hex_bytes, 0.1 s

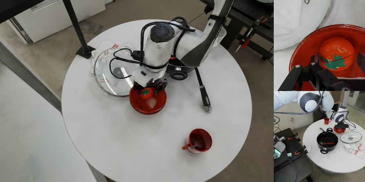R 44 708 341, -8 99 -9, 100 9 2, 68. Camera 758, 0 90 45, 100 1 0

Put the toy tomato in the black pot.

800800800800800800387
